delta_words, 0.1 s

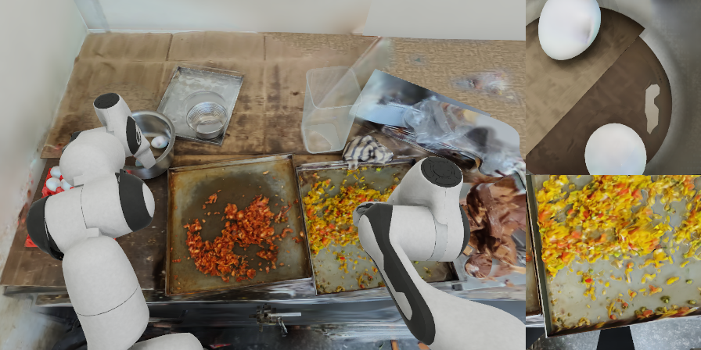R 299 844 316, -1 100 1, 100 1 -4, 78. L -435 1069 664, -1 100 0, 70 0 -71, 60. Camera 1164, -1 88 48, 100 1 0

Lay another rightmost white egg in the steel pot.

L right 0 close 1
